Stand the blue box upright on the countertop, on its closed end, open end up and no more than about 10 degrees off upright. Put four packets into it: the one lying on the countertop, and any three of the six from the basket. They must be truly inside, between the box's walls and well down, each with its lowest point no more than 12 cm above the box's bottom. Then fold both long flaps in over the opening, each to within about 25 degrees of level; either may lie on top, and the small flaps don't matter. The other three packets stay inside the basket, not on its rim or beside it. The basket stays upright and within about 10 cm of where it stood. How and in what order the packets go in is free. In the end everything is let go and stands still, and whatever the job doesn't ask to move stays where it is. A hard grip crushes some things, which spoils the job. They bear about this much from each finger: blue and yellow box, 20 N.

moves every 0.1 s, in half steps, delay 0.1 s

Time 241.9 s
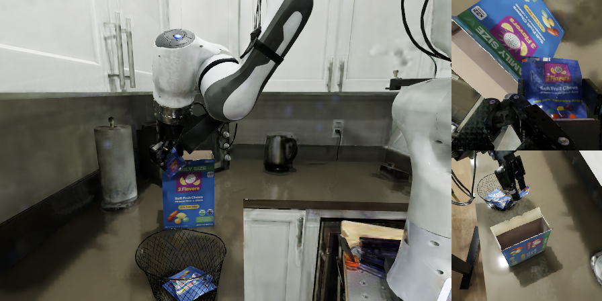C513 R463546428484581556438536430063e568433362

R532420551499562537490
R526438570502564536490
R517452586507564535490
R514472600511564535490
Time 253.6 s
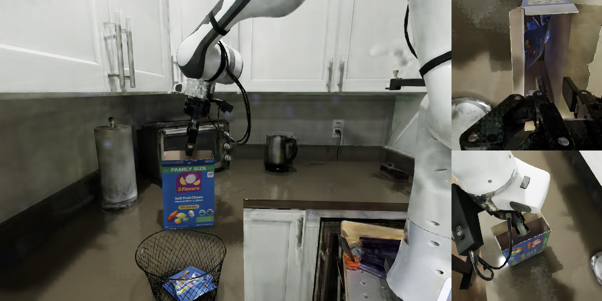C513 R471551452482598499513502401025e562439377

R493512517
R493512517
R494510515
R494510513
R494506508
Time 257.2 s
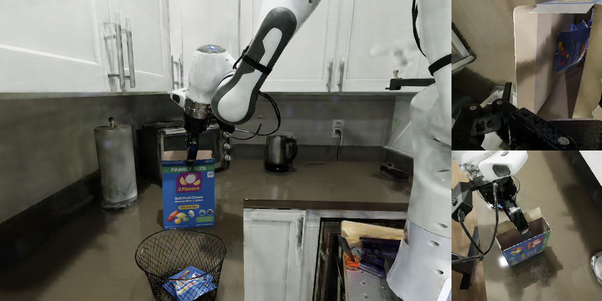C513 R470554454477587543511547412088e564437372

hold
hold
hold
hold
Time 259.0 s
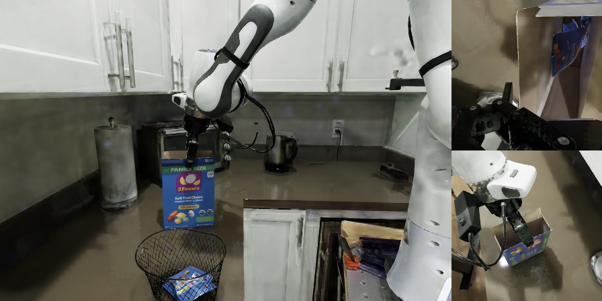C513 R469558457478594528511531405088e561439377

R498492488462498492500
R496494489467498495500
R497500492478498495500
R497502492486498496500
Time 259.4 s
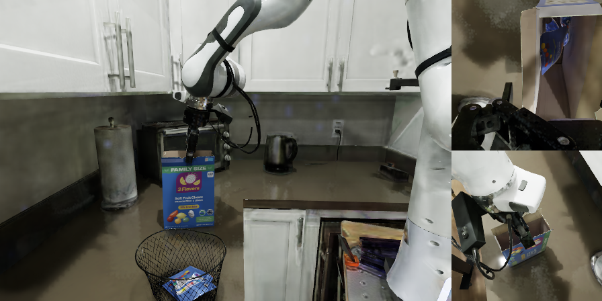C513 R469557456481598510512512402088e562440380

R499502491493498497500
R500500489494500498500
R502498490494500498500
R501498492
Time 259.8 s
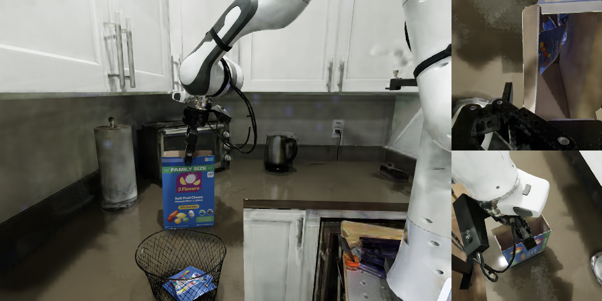C513 R469557456481598508513511401088e561440381

R502496494
R502498496
hold
hold
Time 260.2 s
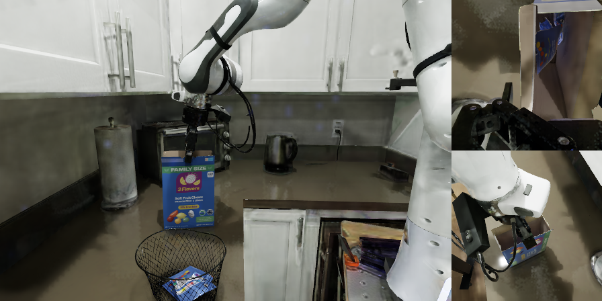C513 R469557455482598506513509401088e562440381

hold
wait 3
R502496501496500498500
R504494500490500498500
R502492501489500500491
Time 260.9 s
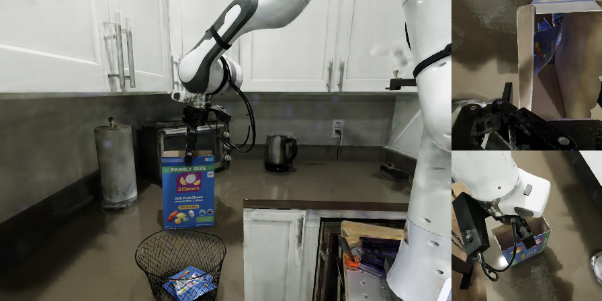C513 R469557454483598505513507401088e562440382

R500490504489500500491
R498492504494498499482
R497494503496496500490
R495496502499496502480
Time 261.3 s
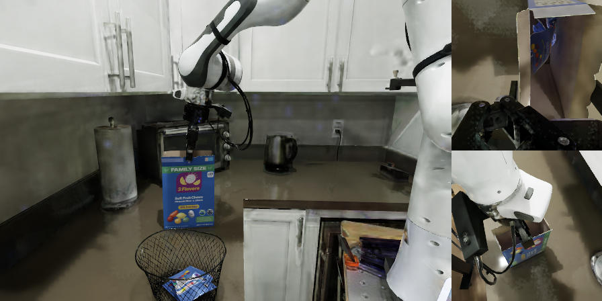C513 R470555455483599501511503401068e562440382

R497496503499496502489
R499496502500496500480
R499494502500496500489
R499494502500496500480
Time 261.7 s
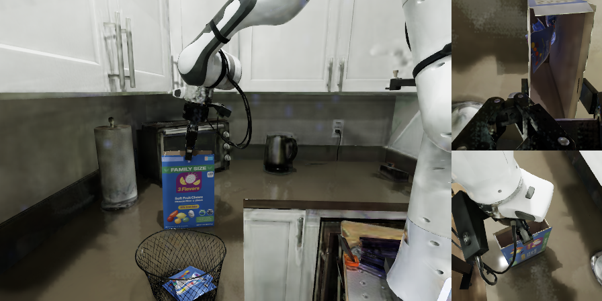C513 R470554455483599500512502401047e562440382

R501492503500496500489
R501492503500496500480
R504492502500496500489
R504492502500498500490
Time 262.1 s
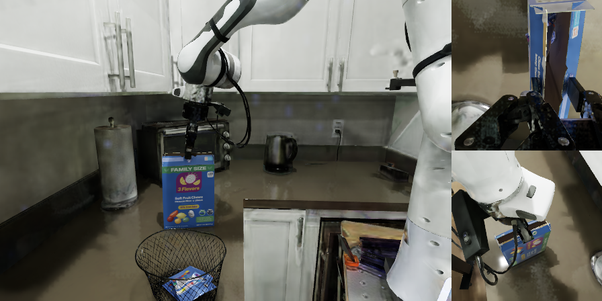C513 R469554455483599500512502401026e562440382

R504494502
R504496502
R503496499
R503496499
R503496499
R503496499
R503496499
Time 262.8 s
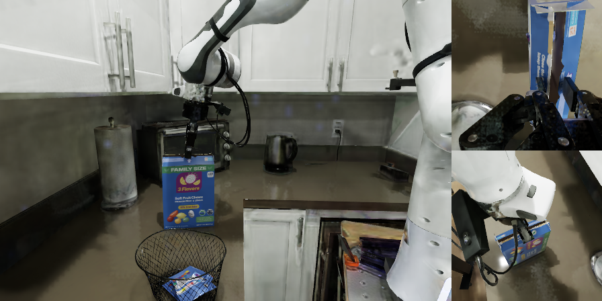C513 R469553455483599500512502401026e562440382

R503496499
R503496499
hold
hold
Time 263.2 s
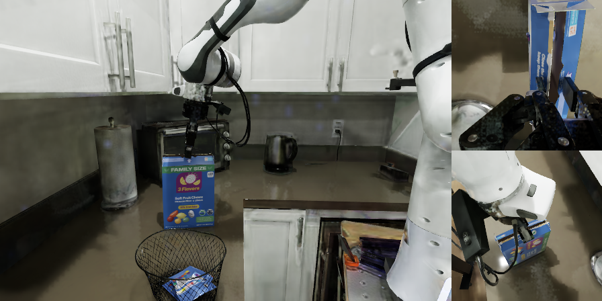C513 R469553455483599500513502401026e563440382

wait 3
R503504499506500502500
R503506499512500503500
R503508499518500503500
R501510498524500504500
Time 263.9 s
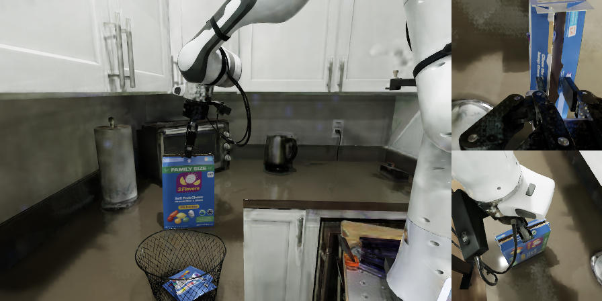C513 R470553455482598502513504401026e563440381

R502510496527500503500
R502510496528502501500
R502508494519504502500
R501506494513504501500
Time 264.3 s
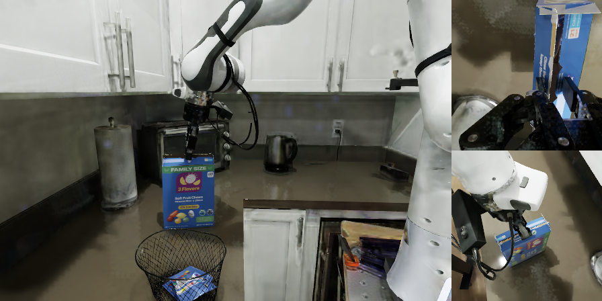C513 R470555455481598511514514402026e564439380

R500506496506504501500
R500506500502504501500
R498508499498504499487
R499510497494504499488
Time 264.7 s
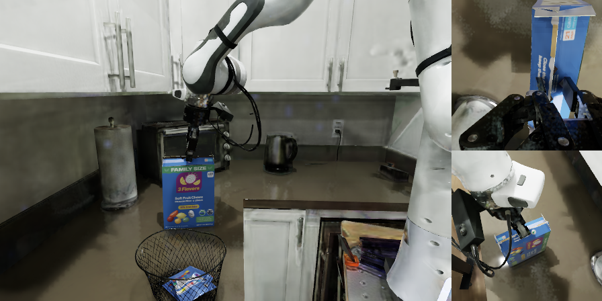C513 R470555454481598512514514402024e564439379

R497512497490504498490
R496512498487504499500
R492510503489502500500
R489508506494500499500
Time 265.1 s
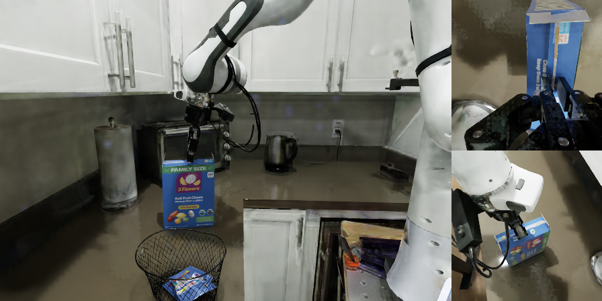C513 R472556453482598507512509401014e564439379

R486510507
R483510504
R483510504
R485510504
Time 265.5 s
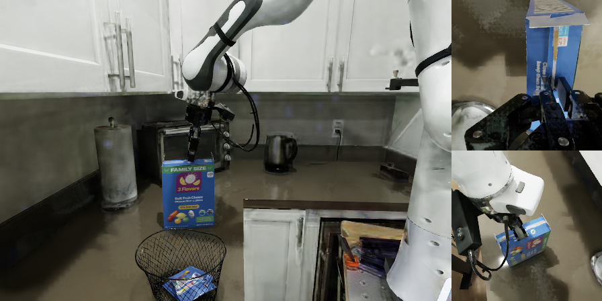C513 R471556453482598506512508401014e563439380

R489506504
R495504502
hold
hold
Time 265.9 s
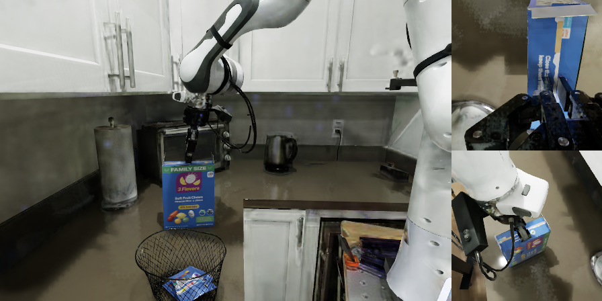C513 R470557454482598505513508401014e562440381

R503496499
R503496499
R503496499
R503498499
R503498499
R503498499
R503498499
R503498499
R507466494500500500519
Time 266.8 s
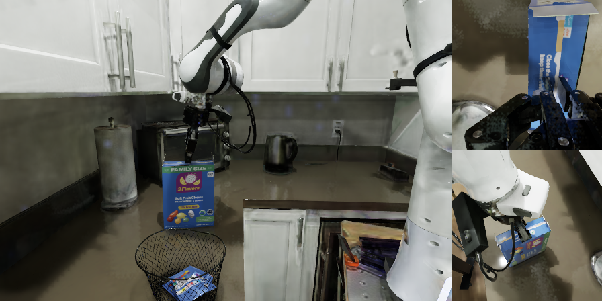C513 R470557454482598505513508401014e563440381

R510436491500500500519
R523408482500500500539
R536394472502500501530
R557400459502502501540
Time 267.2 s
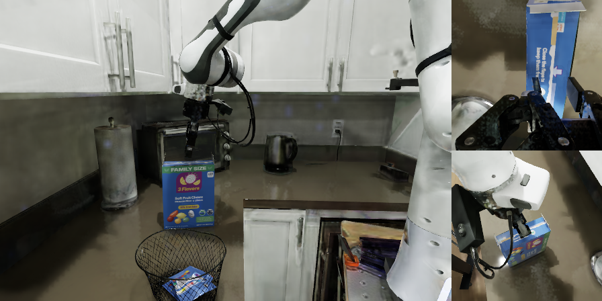C513 R470548453482598504513507401043e567437378

R575416447503502499533
R590440437501502498536
R598456433503502499527
R578476451503504499517
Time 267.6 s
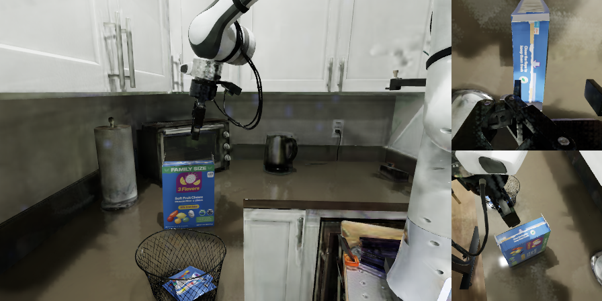C513 R479536446481598504514506401079e576432370

R555490467503504499508
R535500485
R522506494
R515506500
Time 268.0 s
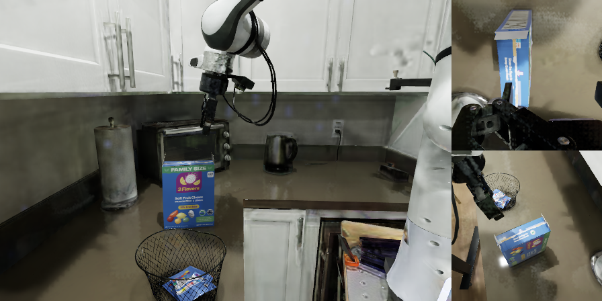C513 R484534441481598504514507401088e582430365

R512504503
R509502504
R506498502
hold
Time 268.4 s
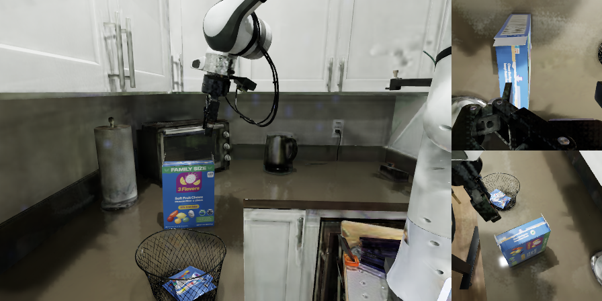C513 R486535442482598504513506401088e583430364

R496498498
R494500499
R494502499
R497502501
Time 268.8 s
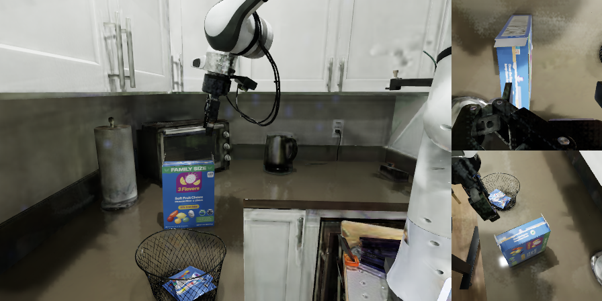C513 R486534441482598505512507401088e583430364

hold
hold
hold
hold
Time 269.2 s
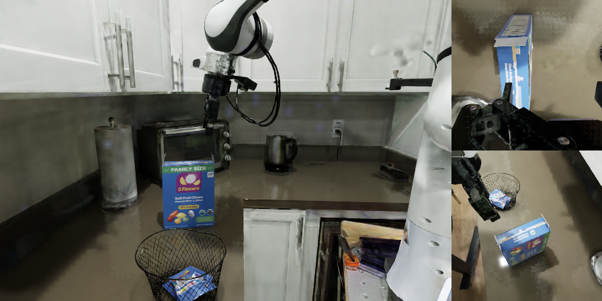C513 R486534441482598505512508401088e583430364

hold
hold
hold
hold
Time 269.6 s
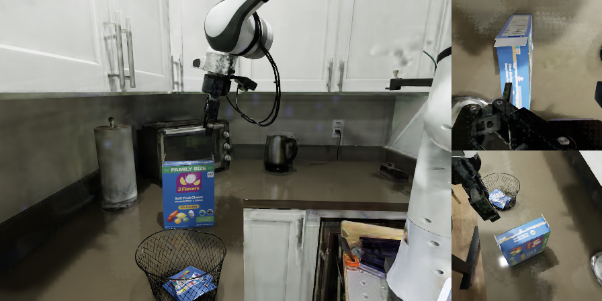C513 R486534441482598505512508401088e583430364

hold
hold
hold
hold
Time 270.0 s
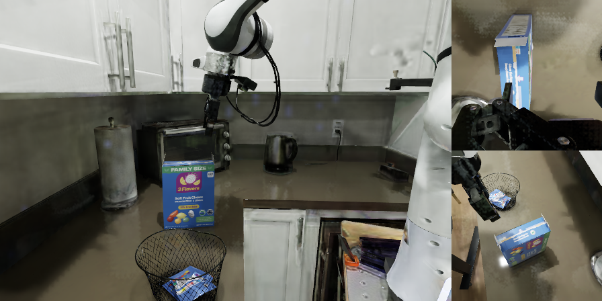C513 R486534441482598505512508401088e583430364

hold
hold
hold
hold
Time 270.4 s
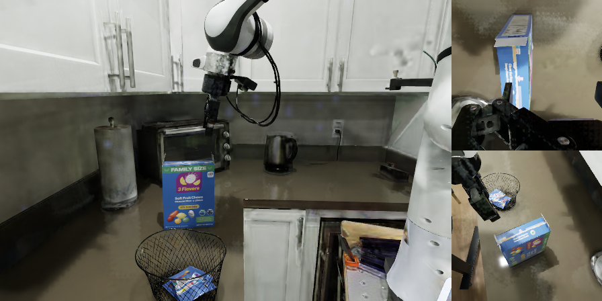C513 R486534441482598505512508401088e583430364

done
